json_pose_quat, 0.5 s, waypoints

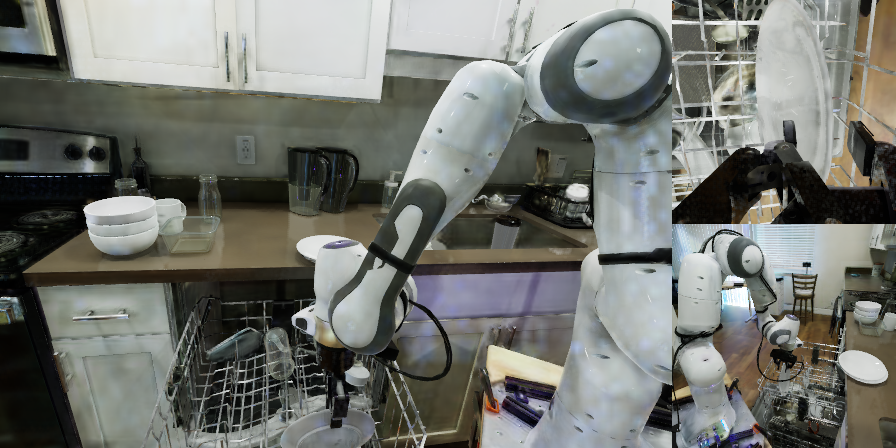R 409 106 -147, -9 12 -99, -59 79 15, 40. Camera 224 544 419, 40 -85 -34, -89 -44 6
{"arm": {"position": [0.409, 0.106, -0.147], "rotation": [0.022, 0.313, -0.947, -0.070], "gripper": 0.040}}

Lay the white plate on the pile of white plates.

{"arm": {"position": [0.408, 0.111, -0.148], "rotation": [0.021, 0.315, -0.946, -0.071]}}
